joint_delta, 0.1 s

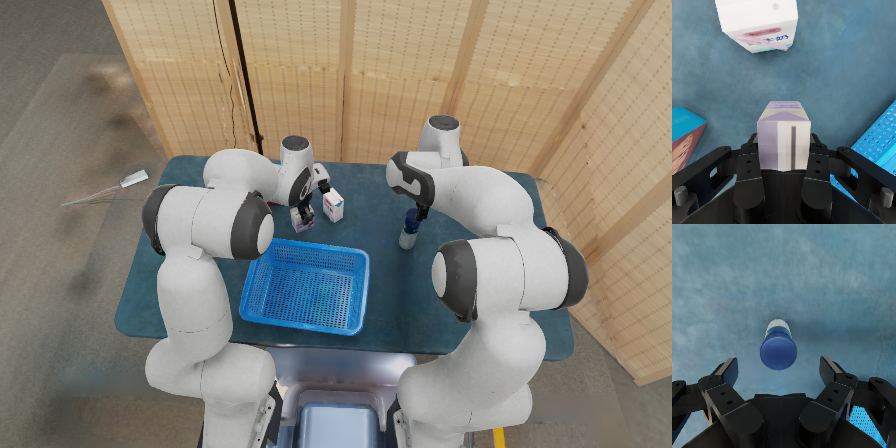R joints 3 5 3 -124 -1 129 50, 544 -194 217, 0 0 -100, -100 -2 0, 85. L joints -2 18 -8 -126 4 143 -1, 550 157 107, 0 0 -100, -84 -55 0, 37. Camera -191 -4 1203, 55 4 -84, 9 -100 2

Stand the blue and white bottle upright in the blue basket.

L498486501505495482483463
